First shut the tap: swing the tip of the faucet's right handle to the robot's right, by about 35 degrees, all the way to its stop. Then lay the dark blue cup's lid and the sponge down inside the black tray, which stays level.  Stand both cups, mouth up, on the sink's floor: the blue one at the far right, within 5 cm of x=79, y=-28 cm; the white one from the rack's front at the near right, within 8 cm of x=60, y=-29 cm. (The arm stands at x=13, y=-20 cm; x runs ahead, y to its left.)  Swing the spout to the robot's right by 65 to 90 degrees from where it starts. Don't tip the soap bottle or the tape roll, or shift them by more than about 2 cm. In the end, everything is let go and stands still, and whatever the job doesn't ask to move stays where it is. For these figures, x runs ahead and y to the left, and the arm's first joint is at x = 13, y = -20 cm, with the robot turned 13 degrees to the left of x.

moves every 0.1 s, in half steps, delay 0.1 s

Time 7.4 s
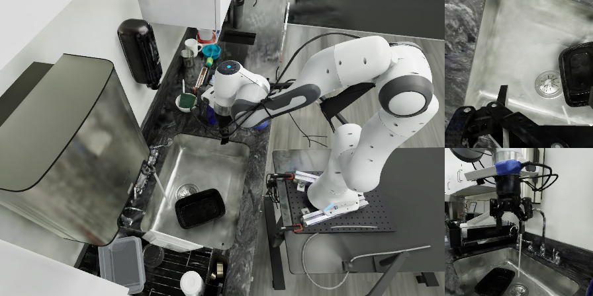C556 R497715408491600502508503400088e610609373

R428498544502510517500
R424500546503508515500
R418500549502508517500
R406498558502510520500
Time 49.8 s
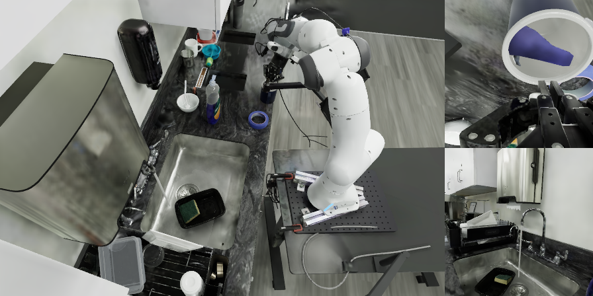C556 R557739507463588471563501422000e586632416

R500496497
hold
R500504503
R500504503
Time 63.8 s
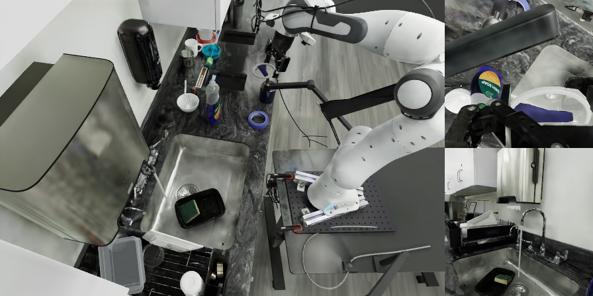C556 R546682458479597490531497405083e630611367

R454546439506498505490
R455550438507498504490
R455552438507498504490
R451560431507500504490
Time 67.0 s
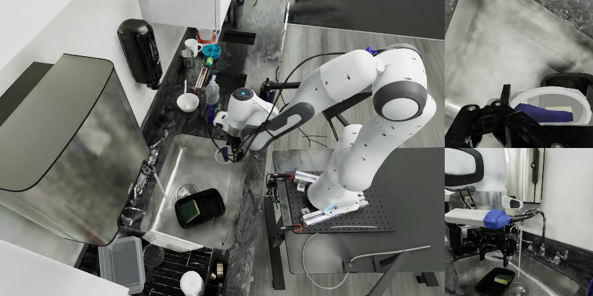C556 R508742399491600497532500405082e605610370

R459556446
R456560443502502501490
R454562442
R451568437502502501490
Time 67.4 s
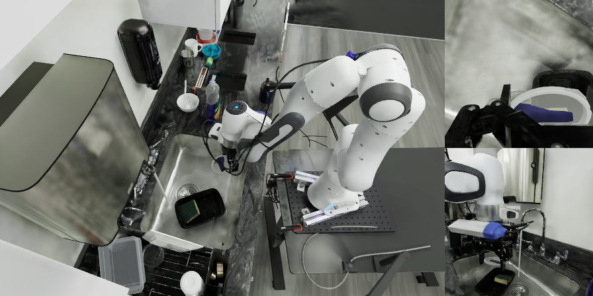C556 R504750391493600497531499405082e596611371

R461558450
R458562450
R457564449502500501490
R454570442
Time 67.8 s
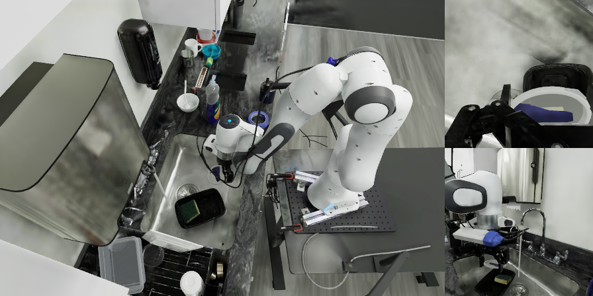C556 R499758383494600497531499405082e587614371

R461558450
R461562447
R459566446
R456572440
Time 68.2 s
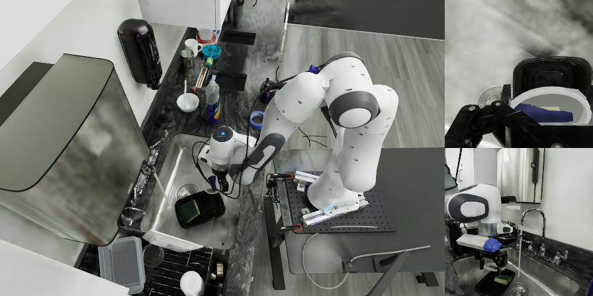C556 R495766376495600497531499405082e577618371

R464560450
R464562450
R462564451
R469574462
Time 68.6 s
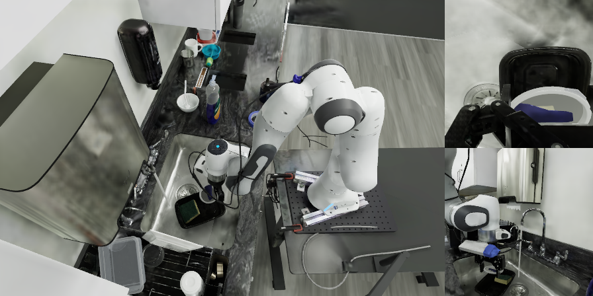C556 R490775369495600497531499405082e568623369

R478586474
R486590489
R490586497
R491564498
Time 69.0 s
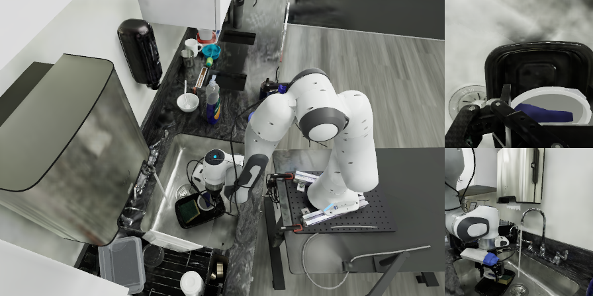C556 R489787366495600497531499405082e560630369

R490552500
R491542498
R491536498
R494530498
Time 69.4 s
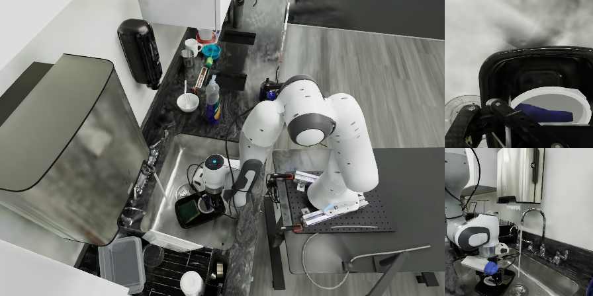C556 R488793366495600497531498405082e555634369

R494528498
R496526499
R496526499
R496526499
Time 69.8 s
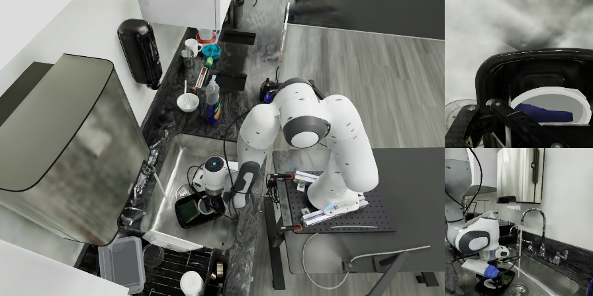C556 R488796366495600497531498405082e553637369

R496524499
R496518499
R496512499
R496508499
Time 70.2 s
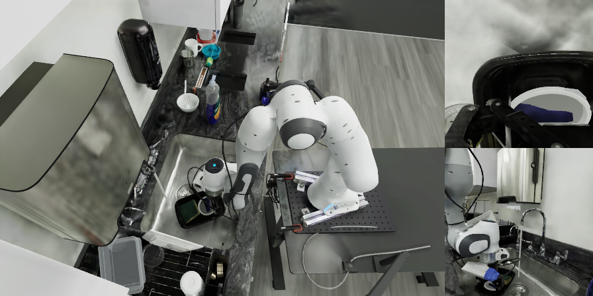C556 R488799366495600497530498405082e551638369

R497504497
R500504497502498504514
R501502498502498501506
R506502499502500501506
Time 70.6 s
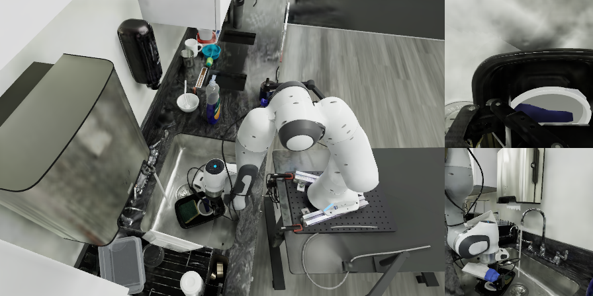C556 R487799366493600498531500405086e550639369

R504500501
R506498502
R506498502
R504498501
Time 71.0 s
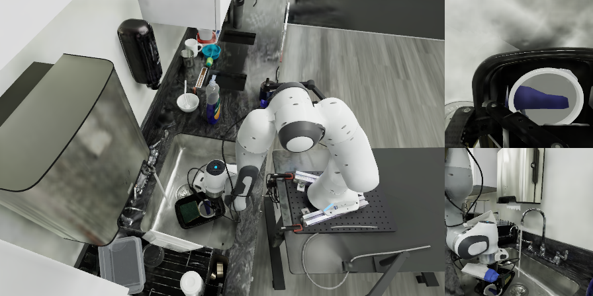C556 R487799366493600498531500405088e550639368

hold
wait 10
R501470498
R503442500
R504404501
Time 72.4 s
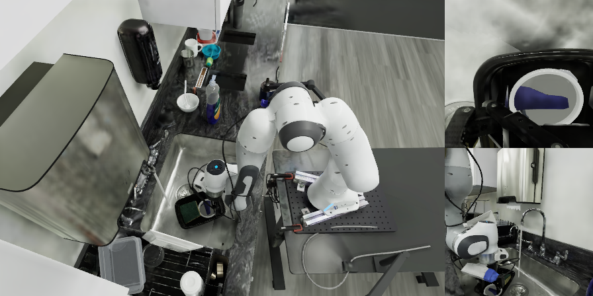C556 R487797366492600498531501405088e553637368

R510374500498502496500
R530360514497512495500
R548358527494524495500
R574368548492532494500
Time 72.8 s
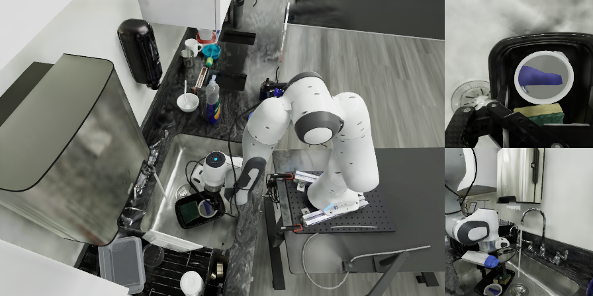C556 R487780367491600499527501404088e564627368

R594378562489536494500
R607388572488538493500
R613394577488540493500
R614400578488538495500
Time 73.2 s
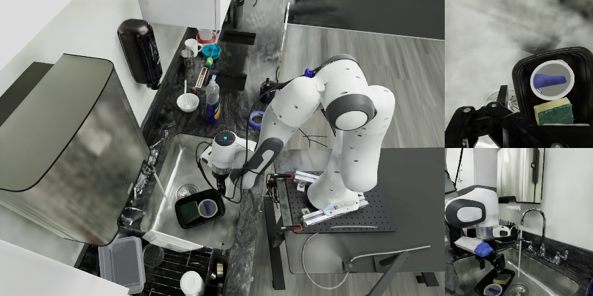C556 R499764379493600497508497400088e582616370

R614402578490538497500
R605414568490534497500
R592424558490530497500
R580432550491526498500
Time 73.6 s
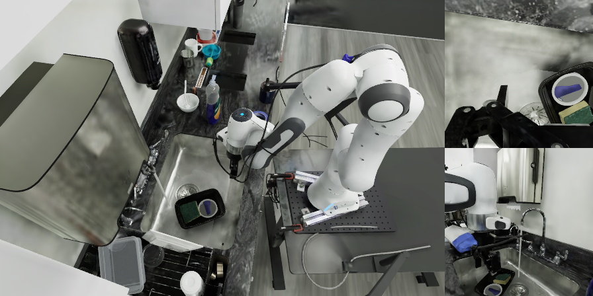C556 R514752391493600495490494401088e601610370

R557450531491518498500
R553454533493518499500
R556452538494518498500
R563448549493522496500
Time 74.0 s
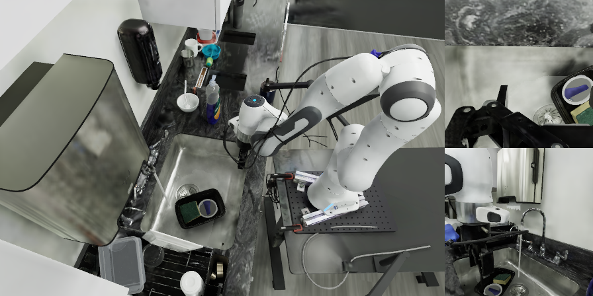C556 R522746397493599493480491402088e614609368

R551456542494516498500
R553452543494518498460
R556450546494518498460
R563446552495520496460
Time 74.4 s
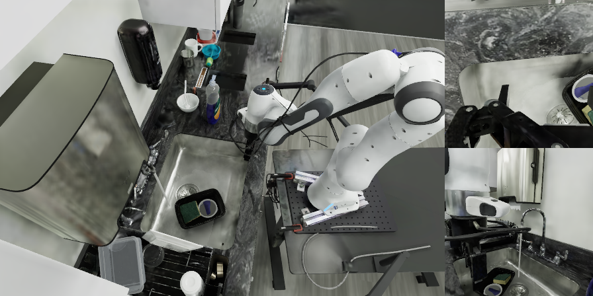C556 R530741404493599491470489405076e623610366

R550454543497516497466
R554452544497516497475
R556452546494518498485
R565448553494522498494
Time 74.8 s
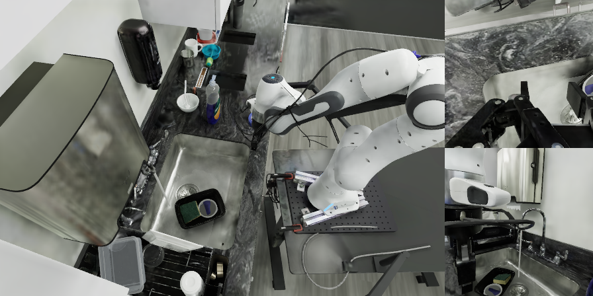C556 R538735411493599490462488408041e630611363

R551456545496516499500
R552452547497518497500
R553450549495518496500
R562446556494520495500
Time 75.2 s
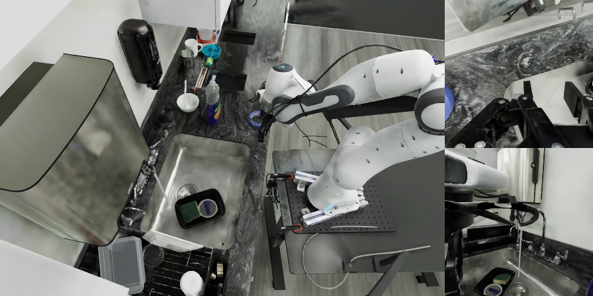C556 R546731417492599489453487413041e636612359

R548452549495516496500
R548448552495518496500
R551448555495518496500
R559444561494520495500
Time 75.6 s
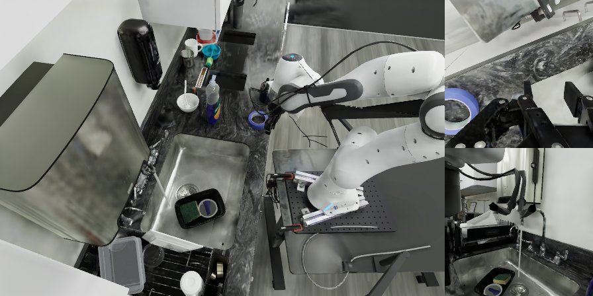C556 R554726424492599488444486418041e639614356

R548450552495516496500
R551448555494518495500
R552448556494518495500
R560444565492522494500
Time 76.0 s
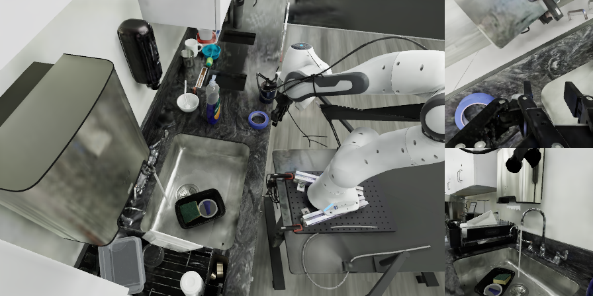C556 R561720431492599487437485424041e641614354

R549452553494516495500
R550450556494518495500
R550450559494518495500
R558446568492522494500
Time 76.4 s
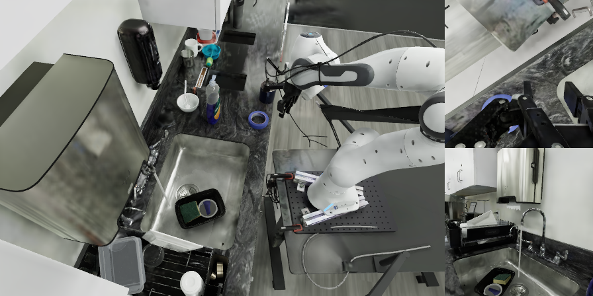C556 R569715438492599486429484431041e641615353

R548454558492516494500
R549456563492518494500
R549456566492518491500
R556454574490522490500
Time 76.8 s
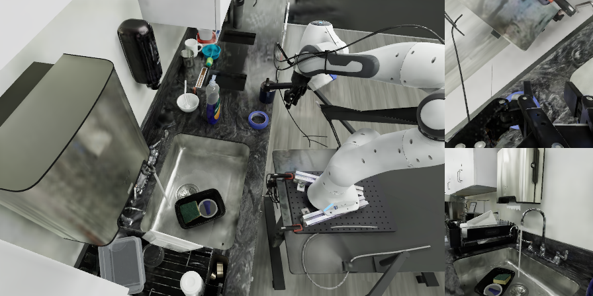C556 R576709445491598485422484439041e640614354

R543460564492516491500
R544460570489518491500
R544460575489518491500
R550458585489522491500
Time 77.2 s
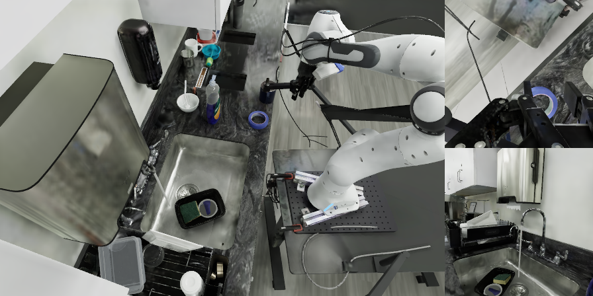C556 R583705453491598484416484448041e637613357

R540464571491518492500
R533470579489518491500
R527472584489520491500
R525474598488524490500
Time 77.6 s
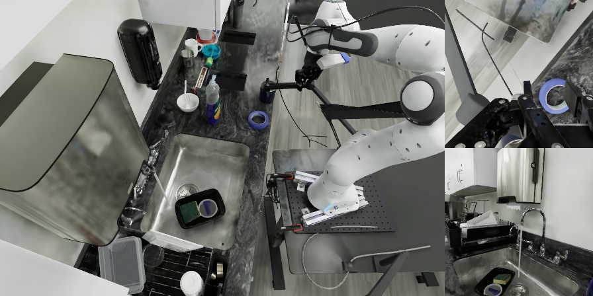C556 R590701463492598483411486457041e632611363

R515478580488518493500
R500492585488520493500
R486504589487522494500
R479512599487526494500
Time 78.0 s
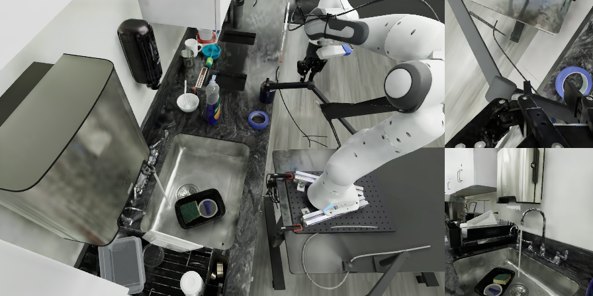C556 R593700473494598481406488467041e624610372

R470526602488526493500
R463538602486526491500
R457548599486526491500
R462538580489518494500
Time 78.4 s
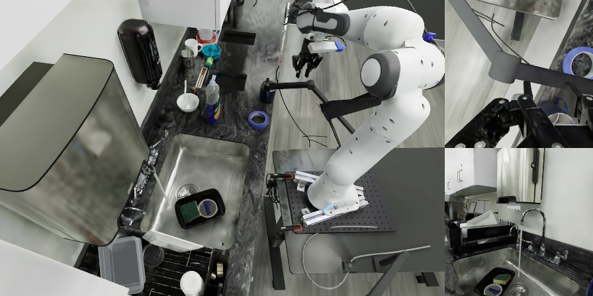C556 R590705485494597478402490481041e614611383

R461542579492518494500
R458546579492520494500
R451552584494524495500
R459542572495518496500
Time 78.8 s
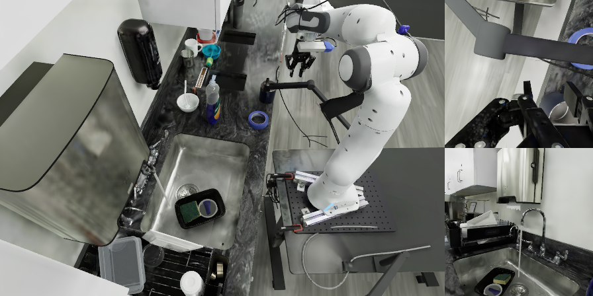C556 R586711493495597476401493492041e605614394

R459550575495518496500
R457556578497520497500
R451564584498524496500
R458556574498518496500
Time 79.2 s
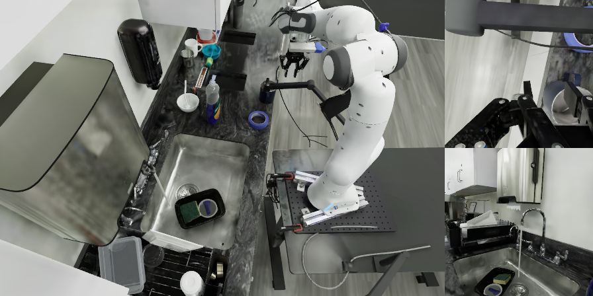C556 R582718500495597475400496504041e598619402

R460556571498516496500
R460552565498514499500
R461548564500514500500
R463546558499512502500
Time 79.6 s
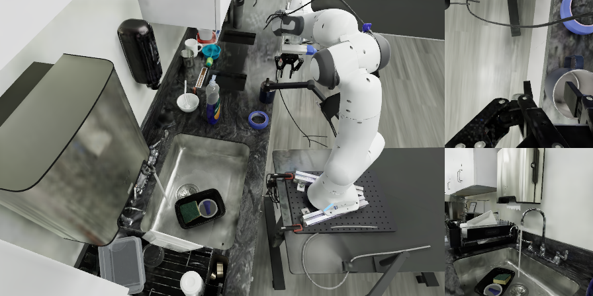C556 R579725507497597475401500513041e592625410

R465540552499510502500
R467534543499508502500
R469530534500506503500
R470530527
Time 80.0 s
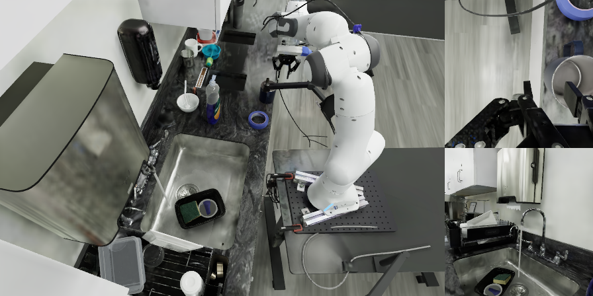C556 R578729511497597475402502518041e590628413

R470530524499504504500
R471530523
R471532523
R472528521501502506500
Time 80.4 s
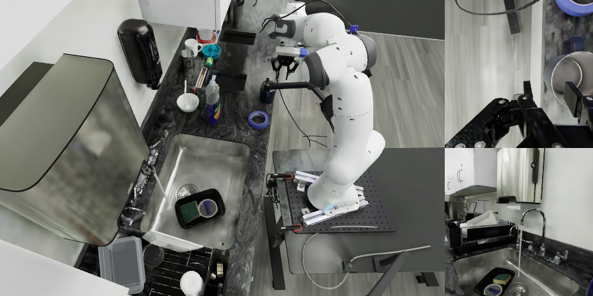C556 R577731511497597474402503520041e589629414

R474524520
R474518520
R475514518501500506500
R475514518499500507500
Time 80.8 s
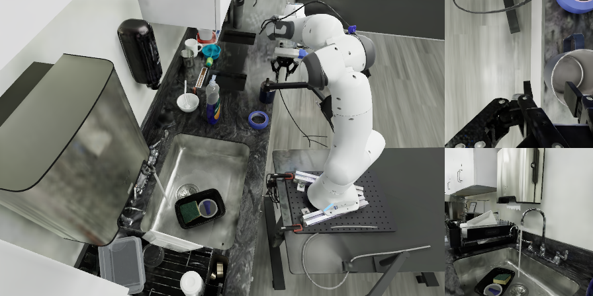C556 R577733512497597475402503521041e588630415

R476514517499498507500
R480514515
R488510511
R494506508
